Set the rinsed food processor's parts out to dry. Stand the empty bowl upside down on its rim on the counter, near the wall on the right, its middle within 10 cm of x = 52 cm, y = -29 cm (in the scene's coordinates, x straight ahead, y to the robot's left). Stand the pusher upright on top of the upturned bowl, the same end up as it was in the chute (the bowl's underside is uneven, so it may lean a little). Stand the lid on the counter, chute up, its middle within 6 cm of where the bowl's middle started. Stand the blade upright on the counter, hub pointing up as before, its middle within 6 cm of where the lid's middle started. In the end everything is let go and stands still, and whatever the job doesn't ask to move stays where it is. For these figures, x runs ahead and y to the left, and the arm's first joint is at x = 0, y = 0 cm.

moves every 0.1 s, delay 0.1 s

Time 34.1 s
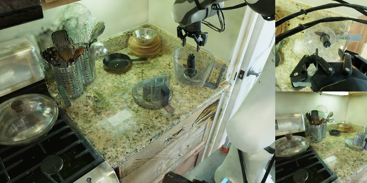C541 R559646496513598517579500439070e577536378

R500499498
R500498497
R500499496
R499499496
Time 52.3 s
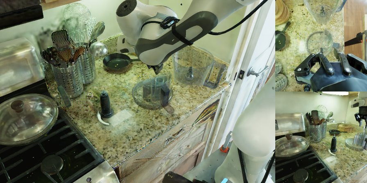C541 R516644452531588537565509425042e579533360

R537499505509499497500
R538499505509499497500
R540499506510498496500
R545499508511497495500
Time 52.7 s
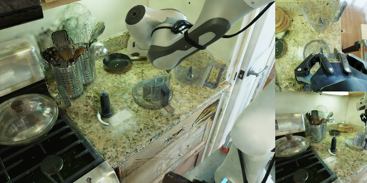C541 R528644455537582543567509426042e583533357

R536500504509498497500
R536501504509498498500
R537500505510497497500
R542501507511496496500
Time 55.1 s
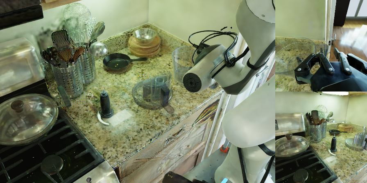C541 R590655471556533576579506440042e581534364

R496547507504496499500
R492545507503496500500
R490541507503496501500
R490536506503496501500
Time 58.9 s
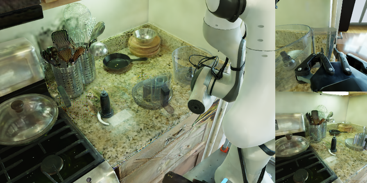C541 R597679484552523582583507445029e565548402

R504508505499502501470
R504507505499502501480
R504507505499502501480
R504507505499502500480
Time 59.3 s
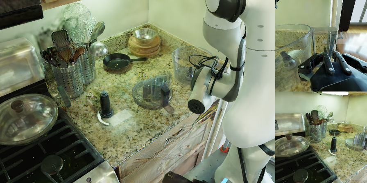C541 R597680485552523582583507445020e565548402

R503507504
R502507502
R501507501
R501507500
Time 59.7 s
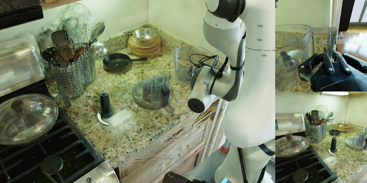C541 R598680486553523582583508444020e565548403

R500506499
R500505499
R500504498
R500502498
R500495498
R500487498
R500474498
R500462498
R500462498
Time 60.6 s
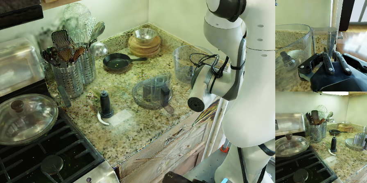C541 R598679486553525581583507444020e566547402

R501464497
R501468496
R502473495503500499490
R502475496503500499490
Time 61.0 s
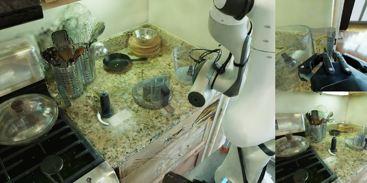C541 R598676487553527581583506444020e569544398

R502475497503500499490
R501476498503500499490
R500478500504500500490
R498482503504500501490
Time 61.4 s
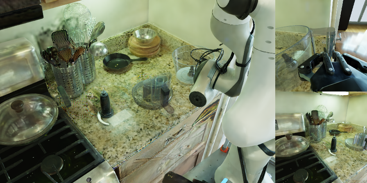C541 R599674485553526580583505444020e570543395

R497486504504500501490
R498491505
R498496504
R499500502
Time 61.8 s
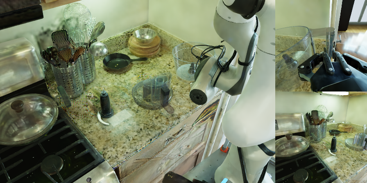C541 R598670485553525581583507444020e571541392

R499502501
R499502501
R491495497494504504490
R482487493488507508490
R472479490483510513490
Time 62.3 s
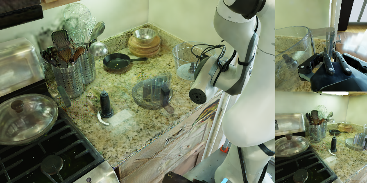C541 R598670484556529578580506440020e572540389

R464469491482510516490
R461465492482510518490
R460467491483509519490
R462471493483509519490
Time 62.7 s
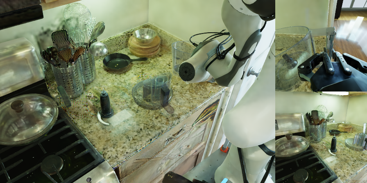C541 R590663480560551562569505428020e577535376

R464474495483509520490
R466477500484508520490
R467479504485508520490
R469481507487508521490
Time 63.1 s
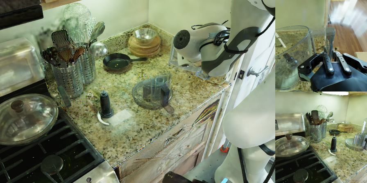C541 R582657475556572542557504418020e582533366

R470483509488508521490
R471484511489509522490
R471484513489509522490
R471485513490509522490
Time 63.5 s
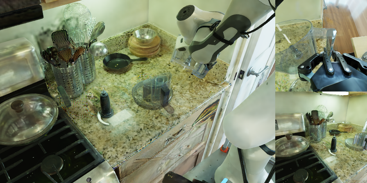C541 R575655473542588524545503411020e584533364

R473486513491509521490
R474487513492509521490
R475489513492509521490
R475489514493510521490
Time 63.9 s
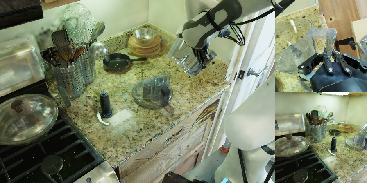C541 R568654471522597509532501405020e585533365

R476489516493510521490
R476491517495510521490
R477492518495510522490
R479493519496510522490
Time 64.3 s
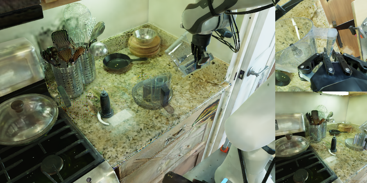C541 R561653469499600498519499402020e586533365

R480494519497510522490
R481494520498511522490
R482494520499511522490
R483493519500511523490
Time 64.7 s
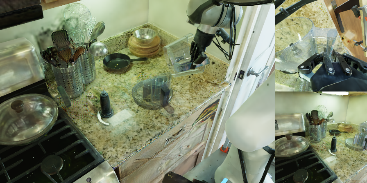C541 R554652468474596494507495400020e587534367

R485494519501511523490
R487494517502510523490
R489496516503510523490
R491496514504511523490
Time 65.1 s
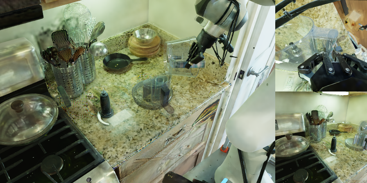C541 R548651468450586496495492400020e588534368

R493497514505511523490
R496497514506511523490
R498497515506511523490
R501497516507511522490
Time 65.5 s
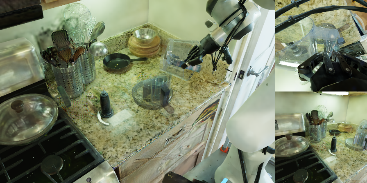C541 R544651467429570503485490402020e588534369

R503498516508511522490
R505499516509511522490
R506500515509511522490
R508502514510510522490
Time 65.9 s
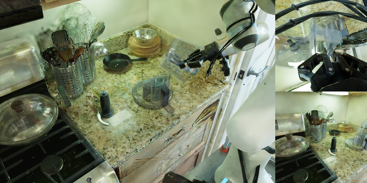C541 R542650468414549514477487404020e588535373

R510505514511510522490
R513507514512511521490
R516510514512511521490
R518512513512511521490
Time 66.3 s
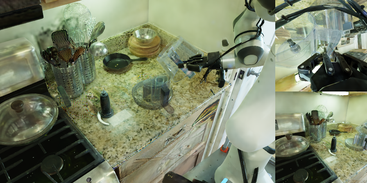C541 R541649468406524526471486405020e583537383

R519513512513510521490
R518514511511508513490
R515515511508505506490
R510512510506503501490
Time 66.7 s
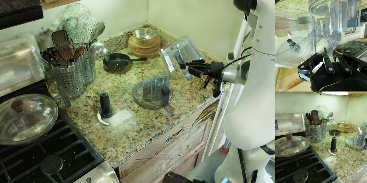C541 R544651468406505534465486407020e578542395

R507505511505502499490
R507501512505501499490
R507500511505501499490
R507501509504501499490
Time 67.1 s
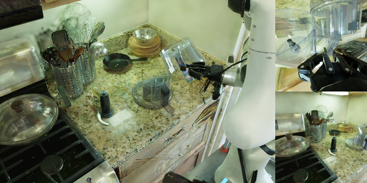C541 R544652469406504535465488407020e577544399

R505503505503501499490
R503504502
R500504499
R499502499
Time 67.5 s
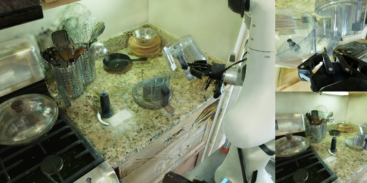C541 R546652471407503536464491407020e577545400

hold
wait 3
R500510500
R500521500
R506530495498500495490
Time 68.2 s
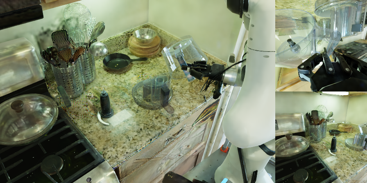C541 R546653471407503536464492407020e576546402

R513535491495499491490
R519536488493499487490
R523536486492499483490
R527542484490499479490
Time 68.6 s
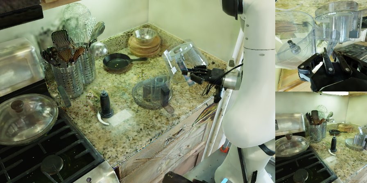C541 R548660469407509536464492407020e575547404

R526543483490500478490
R519535485491500482490
R514533484492500484490
R511531484492500485490
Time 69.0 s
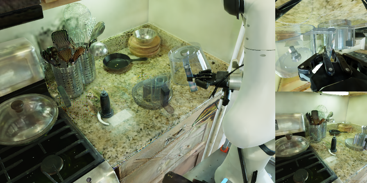C541 R554668467409523535462493408020e576547403

R511530483493499485490
R510527483493499486490
R508522484494499489490
R507519485494499490490
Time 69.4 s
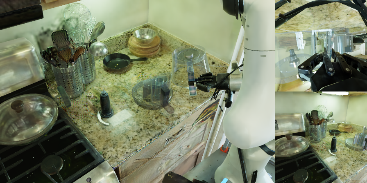C541 R556673466412532535462494408020e575546403

R507519485495499490490
R507519484495499489490
R507520484495500489490
R507518485495500490490e493495491
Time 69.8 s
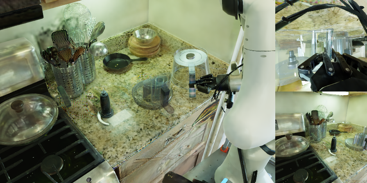C541 R557676465413536534462494408020e574546403

R506514486495500492514e494496492
R505512487496500493513
R505511487496500494513
R506512487495501494506
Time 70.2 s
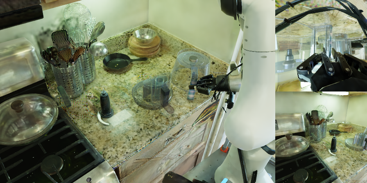C541 R556677465414538533462495408033e573546402

R507513487495501494500
R506513488495501494500
R505510491496500496500
R503507493497500497500
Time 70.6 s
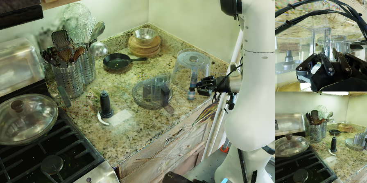C541 R558679463416542533461495408033e573546401

R502505495497500499500
R501503496
R500502498
hold
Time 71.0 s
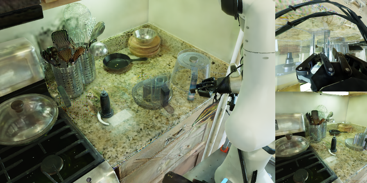C541 R558680462416544533461494408033e573545400

hold
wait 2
R512493496
R524486492
R523485493
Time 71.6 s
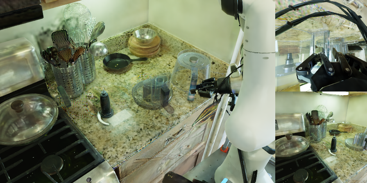C541 R560680460416545530462492408033e574544399

R529469494502499498509
R531456493503498496509
R524439498504494491507
R512425503506491488500
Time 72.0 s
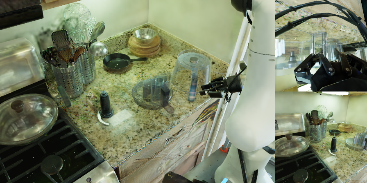C541 R571675455418553524467493406042e582540388

R499415507508489487500
R489423513511493494500
R486414518514493494500
R490422511511492491500
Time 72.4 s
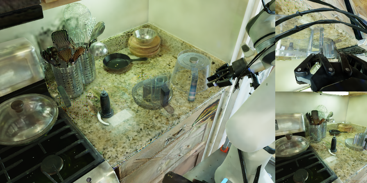C541 R571658456424564515480499402042e598535361

R494431503508489485500
R489445502506488482540
R485457502505487481540
R479473503504486480540
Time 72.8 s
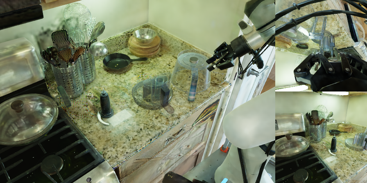C541 R568640457434575511494509401054e603537344

R474486503503485479534
R468499504502485479525
R464508505501485478516
R460516507501486479507
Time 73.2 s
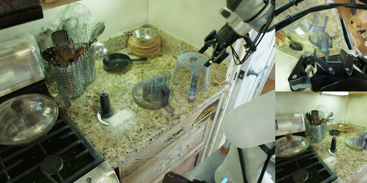C541 R558636456450587505512513402088e600537341

R458521509501486479500
R467519509500490484500
R467520509499490484500
R466521510499489483500
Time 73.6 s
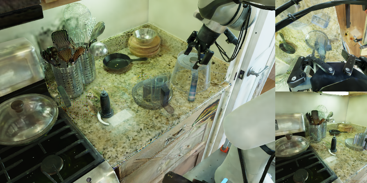C541 R547641456466594502527512405088e595535347

R471517510499491486500
R467519510499491486500
R468519510499491486500
R470519509499491486500
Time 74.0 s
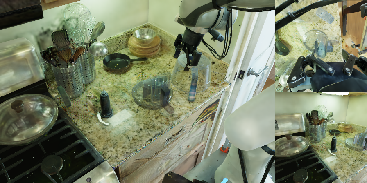C541 R538645457480598501539509408088e589534353

R477516508498494490500
R479515508498495491500
R483513507498496492500
R483512507498496492500
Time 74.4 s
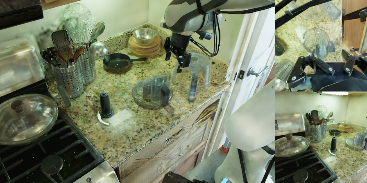C541 R532648458490599501546506412088e585533358

R484512505498497493500
R485512504498498494500
R487511504498498494500
R488511504498498495500
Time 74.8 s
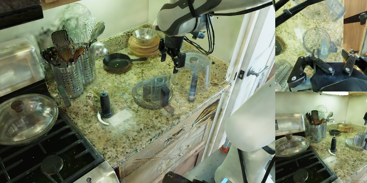C541 R528649459495600502550504414088e582533361

R488511504497498495500
R489511503497498495500
R491510503497499496500
R493508502497500497500
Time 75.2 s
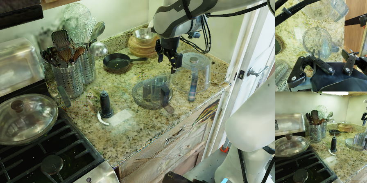C541 R526650460498600503553503415088e580533363

R496507501497501498500
R497507501497501498500
R497507500497501498500
R497507500497501498500
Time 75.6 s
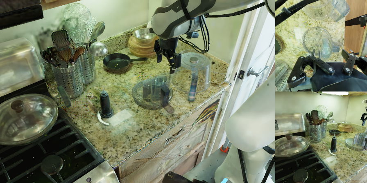C541 R525650460499600503553503415088e579533364

R498506500497501498500
R499504500497501499500
hold
hold
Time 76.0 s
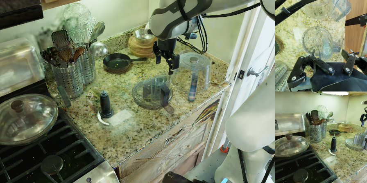C541 R525652460500600501552501415088e578533366

R501498499
R501498499
R501499499
R501499498
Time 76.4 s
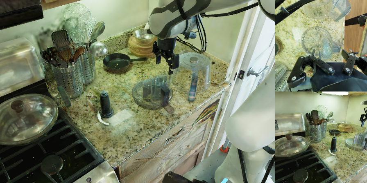C541 R525652461501600500552500415088e577533367

R500499498
R500499498
R500499498
hold
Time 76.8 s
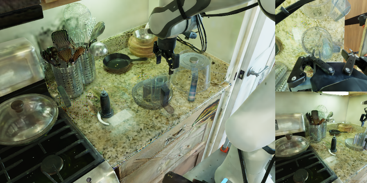C541 R525652460500600500551500414088e577533367

hold
hold
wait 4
R501501498
R501501499
